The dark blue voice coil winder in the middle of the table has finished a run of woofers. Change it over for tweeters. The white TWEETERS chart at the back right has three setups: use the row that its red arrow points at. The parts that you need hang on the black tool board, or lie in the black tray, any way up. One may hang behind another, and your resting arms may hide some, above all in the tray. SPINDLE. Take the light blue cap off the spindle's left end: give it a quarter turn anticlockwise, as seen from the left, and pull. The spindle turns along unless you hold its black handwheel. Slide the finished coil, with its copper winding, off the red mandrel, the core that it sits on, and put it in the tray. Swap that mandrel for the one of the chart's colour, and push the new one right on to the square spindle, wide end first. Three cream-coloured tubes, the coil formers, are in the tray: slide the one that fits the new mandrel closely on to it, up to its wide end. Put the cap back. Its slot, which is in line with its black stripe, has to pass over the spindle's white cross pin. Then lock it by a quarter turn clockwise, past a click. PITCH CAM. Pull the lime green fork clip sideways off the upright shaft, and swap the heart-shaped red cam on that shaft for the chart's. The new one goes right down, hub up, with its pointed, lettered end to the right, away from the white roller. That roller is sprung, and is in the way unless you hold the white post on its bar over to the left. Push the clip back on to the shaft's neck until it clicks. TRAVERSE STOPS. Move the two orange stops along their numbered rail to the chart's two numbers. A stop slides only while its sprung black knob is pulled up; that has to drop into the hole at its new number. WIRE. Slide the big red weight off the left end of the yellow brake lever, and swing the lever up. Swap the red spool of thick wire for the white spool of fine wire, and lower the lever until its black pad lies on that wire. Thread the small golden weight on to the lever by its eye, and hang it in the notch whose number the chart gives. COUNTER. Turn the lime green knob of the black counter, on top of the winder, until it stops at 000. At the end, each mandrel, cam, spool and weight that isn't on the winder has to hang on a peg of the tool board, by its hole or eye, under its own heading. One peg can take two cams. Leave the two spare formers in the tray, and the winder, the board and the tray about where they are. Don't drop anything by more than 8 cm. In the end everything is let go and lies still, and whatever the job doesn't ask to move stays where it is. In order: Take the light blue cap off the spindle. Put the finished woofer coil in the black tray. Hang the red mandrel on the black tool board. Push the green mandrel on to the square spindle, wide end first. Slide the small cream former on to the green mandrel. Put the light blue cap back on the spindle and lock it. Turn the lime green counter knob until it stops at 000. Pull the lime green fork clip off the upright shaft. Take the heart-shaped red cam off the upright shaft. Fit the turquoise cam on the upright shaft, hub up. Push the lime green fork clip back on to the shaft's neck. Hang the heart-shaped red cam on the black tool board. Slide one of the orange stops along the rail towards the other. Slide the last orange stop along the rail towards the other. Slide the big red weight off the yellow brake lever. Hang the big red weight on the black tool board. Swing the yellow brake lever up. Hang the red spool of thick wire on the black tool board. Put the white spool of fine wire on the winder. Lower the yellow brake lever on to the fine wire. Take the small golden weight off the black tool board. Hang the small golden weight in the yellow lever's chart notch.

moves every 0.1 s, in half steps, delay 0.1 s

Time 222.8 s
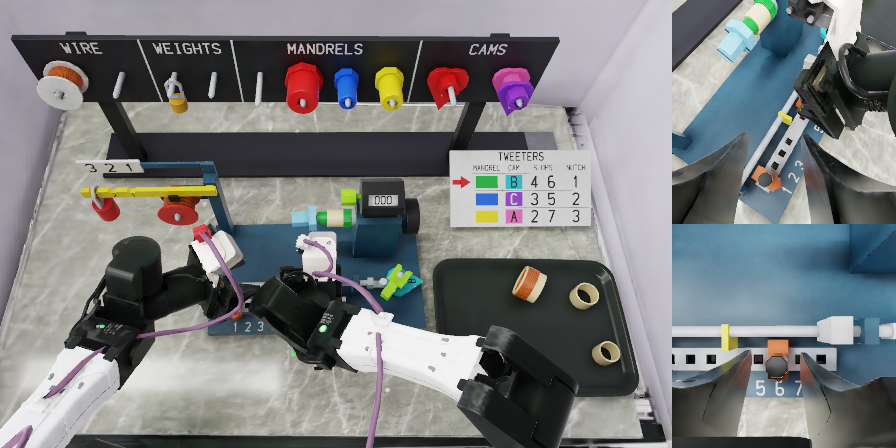C563 R495724328498567574600500503046 L474697326581535548551501414050

R510484488 L494504506497494501500
R509462482497500498500 L489508510496488502500
R520432480496496500500 L477520506485460505500
R527400480495492504500 L467532503474432507500
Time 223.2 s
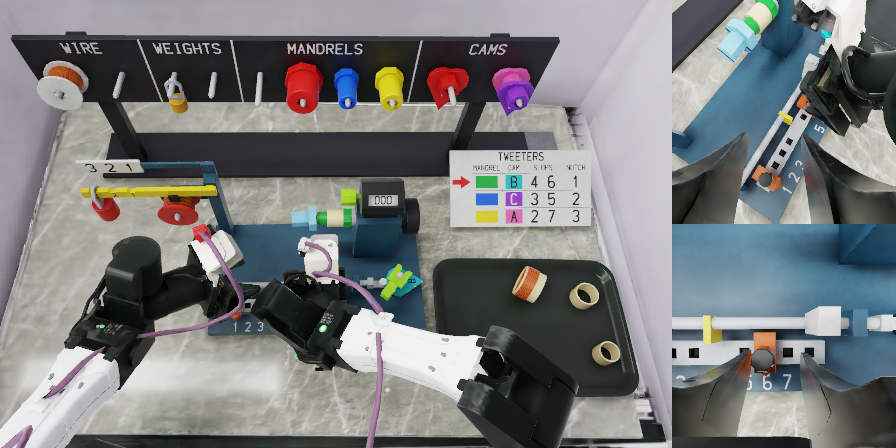C563 R498725326502569572600495503046 L473697327579535550553501415050

R564390479494484506500 L459540493470416509500
R605400477490478501500 L452542486469408511500
R638426478487474499500 L443538492469404511500
R648454477483472496500 L440534497471402512500
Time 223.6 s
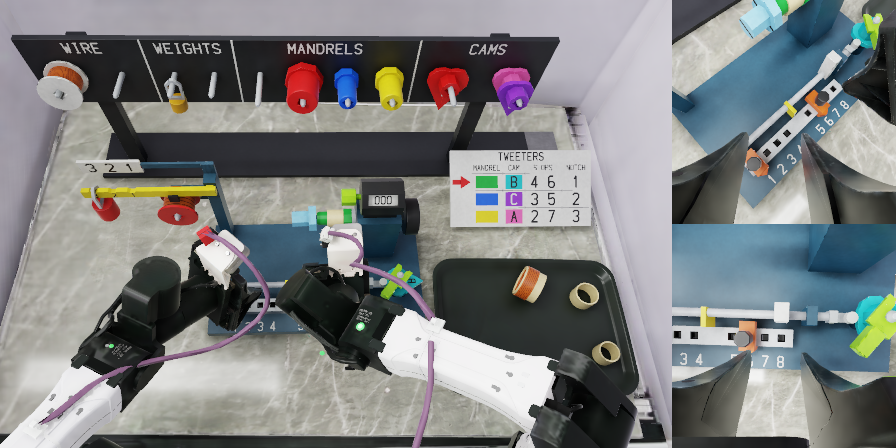C563 R509710323497570572600498507047 L472700325561544566575495434050

R642470472482466495500 L439538494471402512500
R634476470482462498500 L439532494474402514500
R629478469483458501500 L448526495478408512500
R625478469483456504500 L451524495480412513500
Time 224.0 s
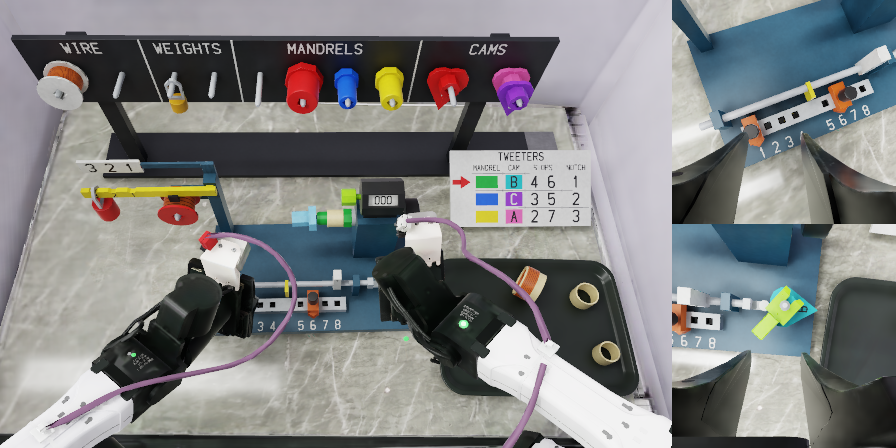C563 R536704322494574567599497513047 L468707322530558576594493468050

R620464477490454505500 L465512499486432507500
R615454484494454506500 L478500505493450503500
R606462490495458504500 L482524510497472505500
R595464497495462504500 L483552515495490508500
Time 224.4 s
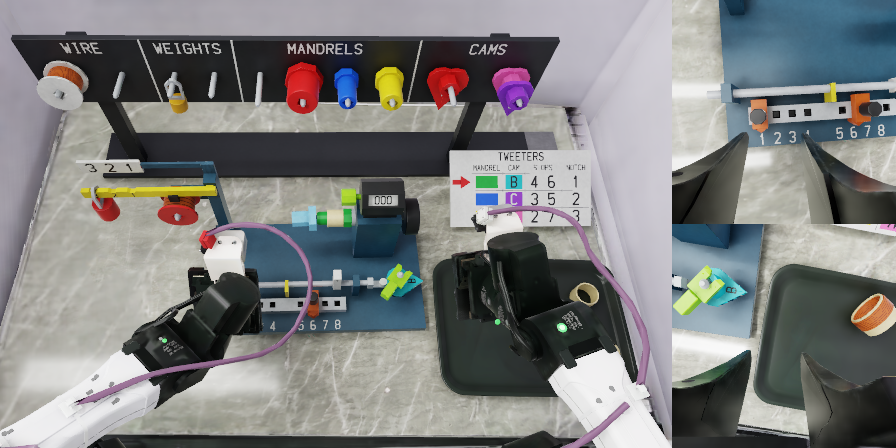C563 R562699320490577563598498519047 L466710322508566575600494495050

R561466509501472506500 L476548511497494512500
R539468518505480503500 L469534504500492512500
R505478518507482504500 L476510501502494508500
R488480518507484507500 L482498505506494506500
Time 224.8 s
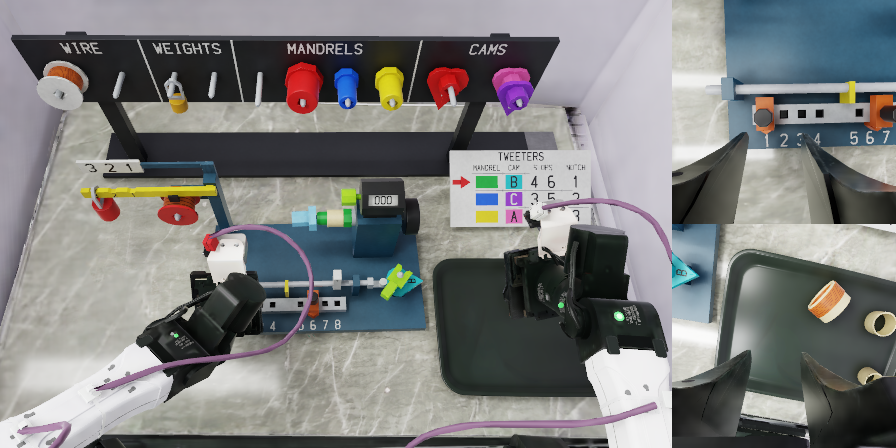C563 R577697319489580559598497521047 L464717322504569572600497498050

R484478518509486508500 L482498505506494506500
R484476518509488508500 L482498505506496506500
R484476518509490508500 L482498505506496506500
R485478519507490507500 L482498505506494506500
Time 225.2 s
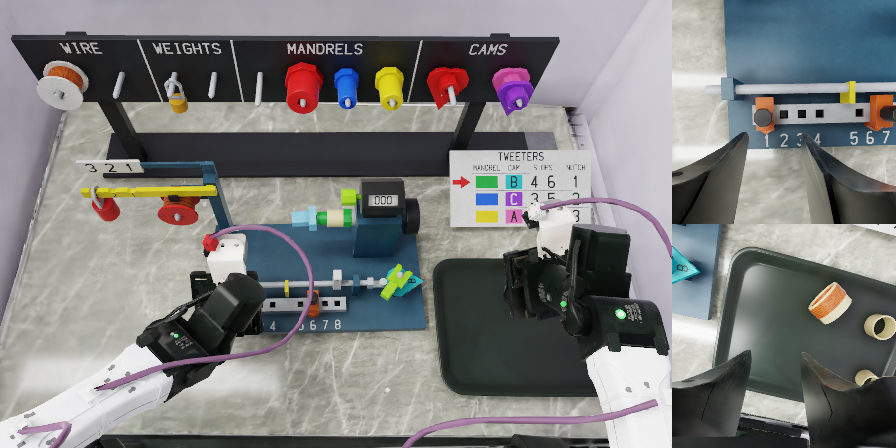C563 R577697319487580559597497525047 L464717322504569572600497498050

R487480516508492505500 L483498504504494505500
R490488512507494504500 L486496503504496505500
R496494507 L492496502
R498494506 L494496501
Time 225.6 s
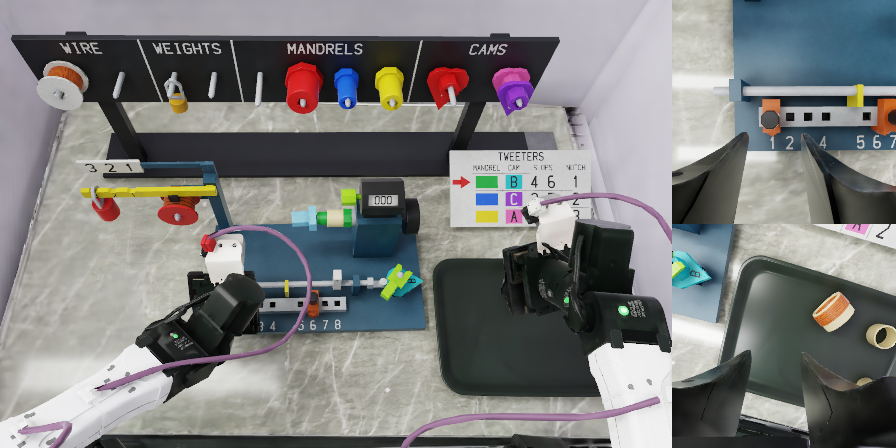C563 R575695321483578560596500528047 L463717322501568574600500499050

R501494506
R501496506
R501496506
hold
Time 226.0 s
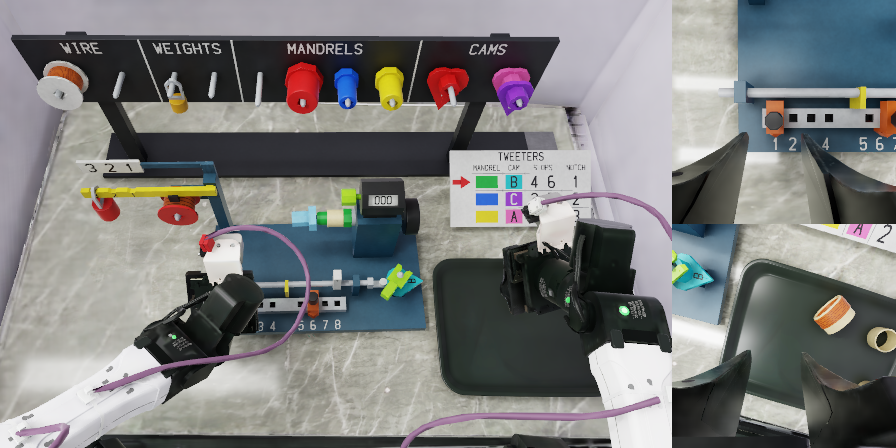C563 R575694321482577561596500529047 L462716323500567574600500500050

hold
hold
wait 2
L506512513502500497500
L510524525504500493500
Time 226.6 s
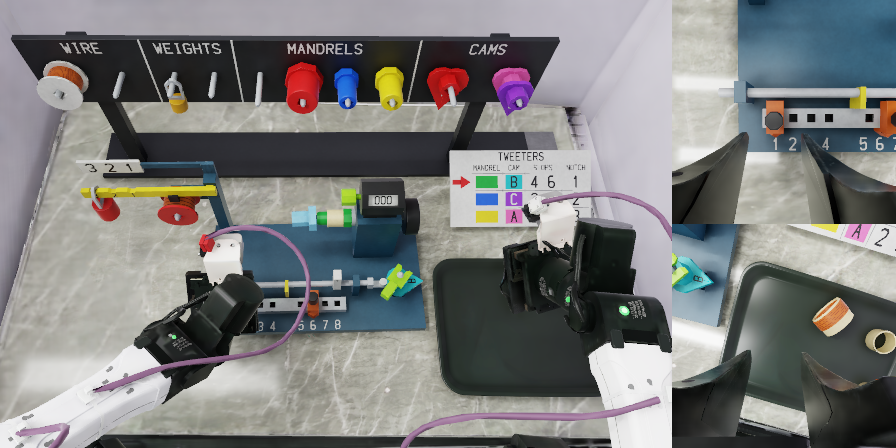C563 R575694322482577561596500529047 L462716323500567574600500500050

L506538528502500497500
L505548522
L504542512497502501500
L506532506496504500500
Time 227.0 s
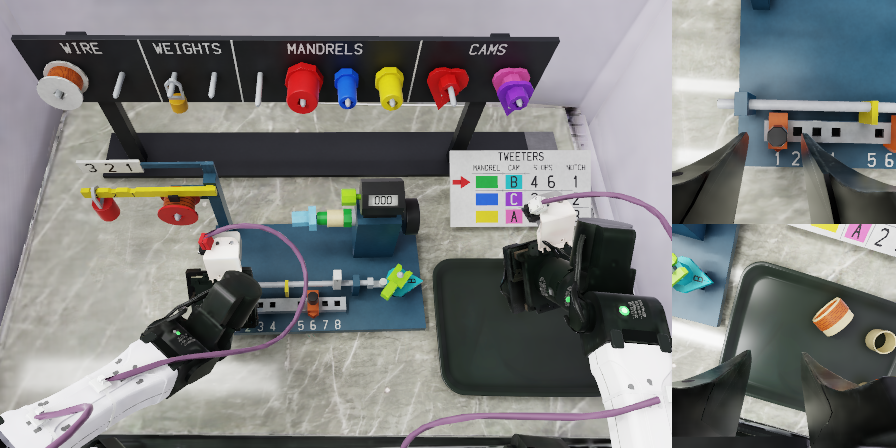C563 R575694322482577561596500529047 L461721326498566575600501502050

L509520504
L509516501
L510514499497504498500
L509514497497504498500
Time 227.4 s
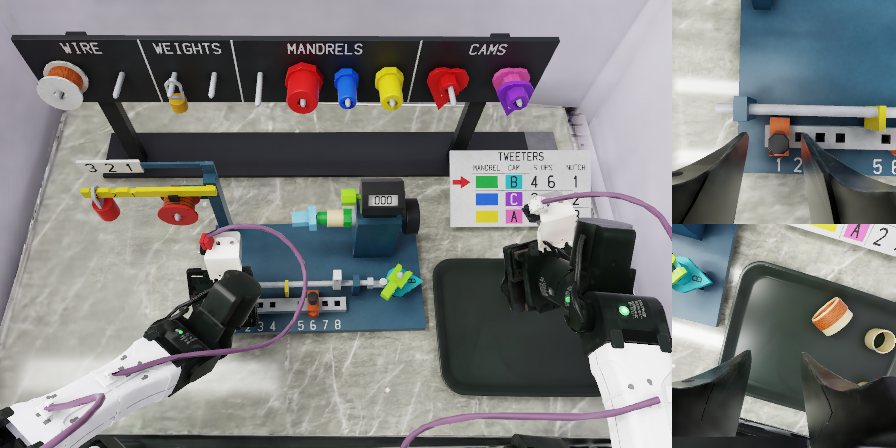C563 R575694322483577561596499528047 L461722327498566575600501502050

L508516495496504500500
L508516495494504498500
L508514495496504500500
L507508497
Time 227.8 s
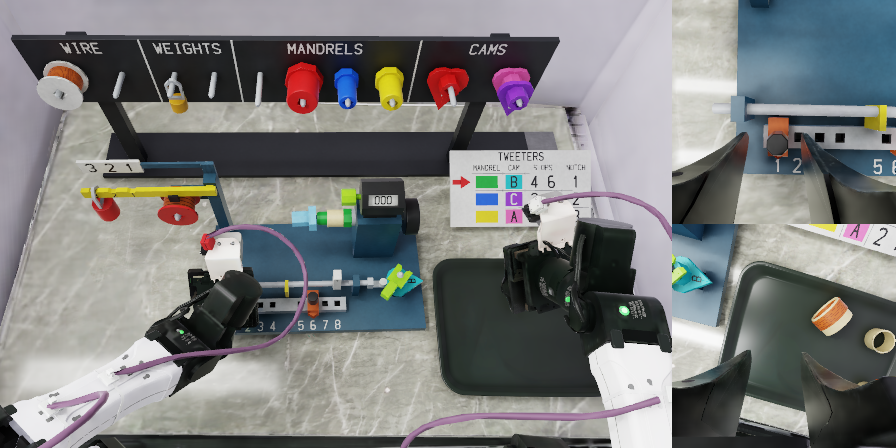C563 R575694322483577561596499528047 L461723327498566575600501502050

L504504498
hold
hold
hold
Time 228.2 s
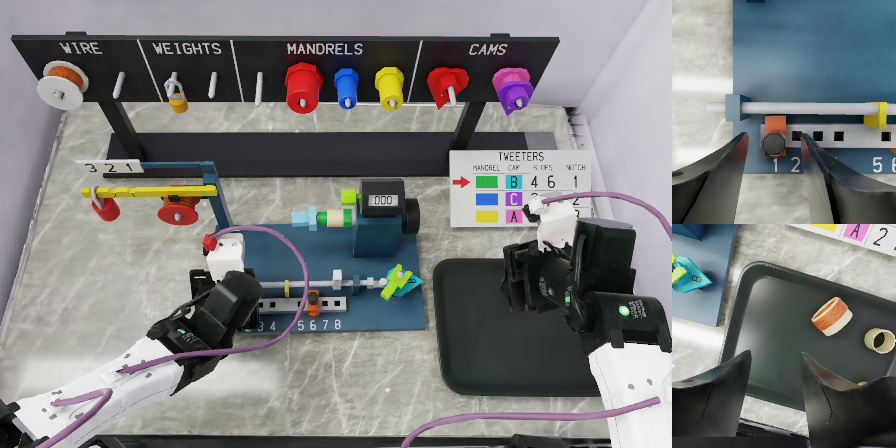C563 R575694322483577561596499528047 L461724327500567574600500501050

hold
L500500500500500500460
L500500500500500500460
L500500500500500500462
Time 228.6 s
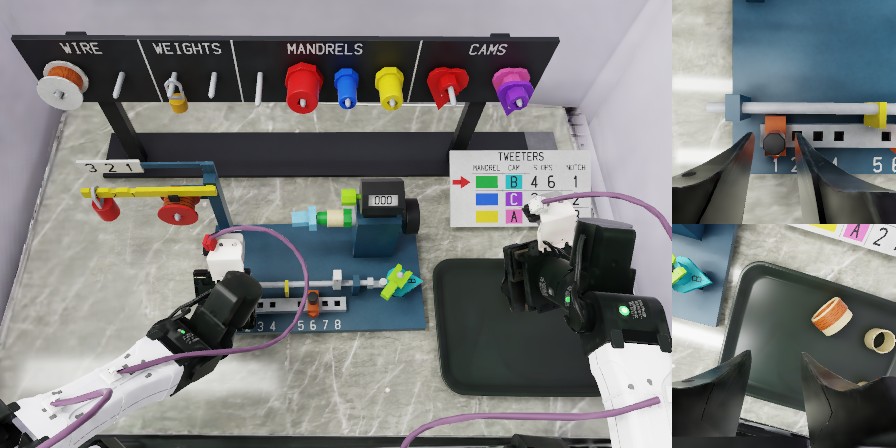C563 R575694322483577561596499528047 L461724327500567574600500501028

L500500500500500500483
L500500500500500500483
L500500500500500500483
hold
L498500499
L500490500
L502480501
L505470503501500498490
L508458505502500497490
L503468502
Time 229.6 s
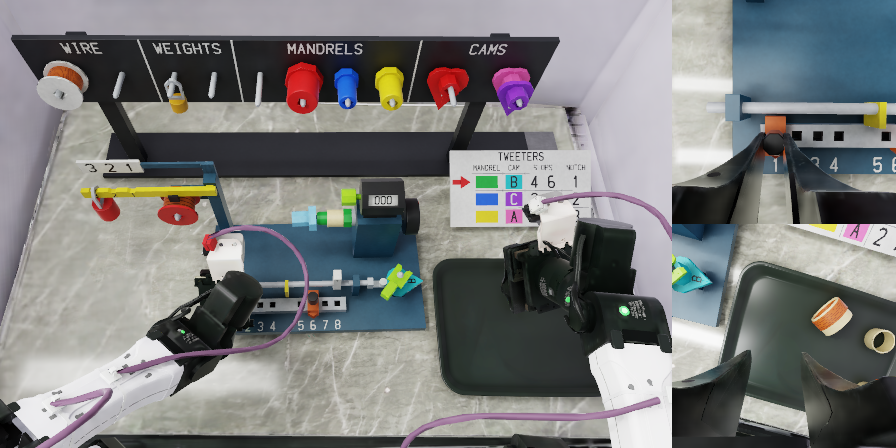C563 R575694322483577562596499528047 L461724327500567574600500501018

L500482500500500500490
L500484500
L500484500
L500484500
L500484500
L500484500
L500484500
L498484499
L500484500
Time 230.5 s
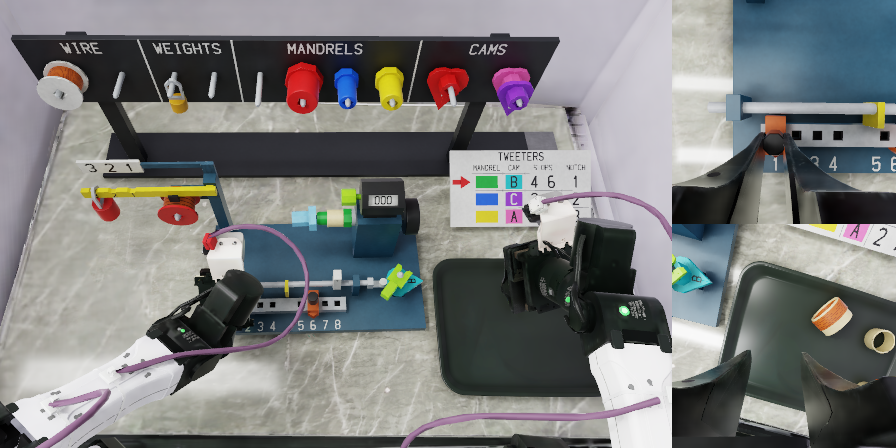C563 R575694322483577562596499528047 L461723327499567574600500501018

L500486500
L500492500
hold
hold
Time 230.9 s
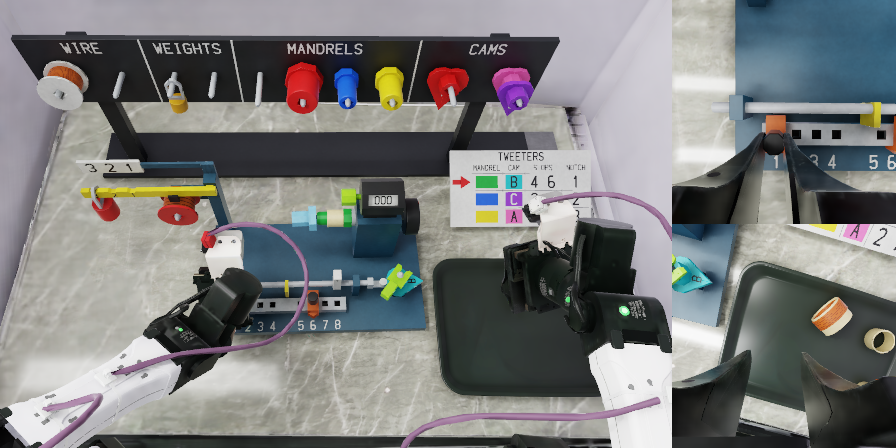C563 R575694322483577562596499528047 L461722327499567574600500501018

hold
L514500500500496500490
L528504501500494500490
L540504500
L549504501
L548504500
